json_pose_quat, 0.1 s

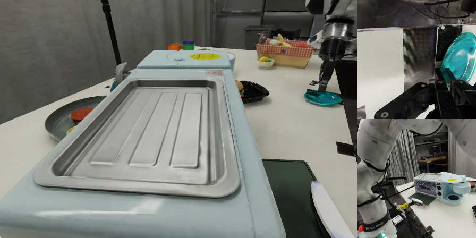R 289 -389 23, 2 55 -84, 1 84 55, 9. Camera 402 455 315, 42 -76 -49, -88 -46 -4
{"arm": {"position": [0.289, -0.389, 0.023], "rotation": [0.009, 0.009, 0.958, 0.285], "gripper": 0.009}}

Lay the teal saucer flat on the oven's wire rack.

{"arm": {"position": [0.288, -0.384, 0.067], "rotation": [0.001, 0.009, 0.937, 0.350], "gripper": 0.000}}
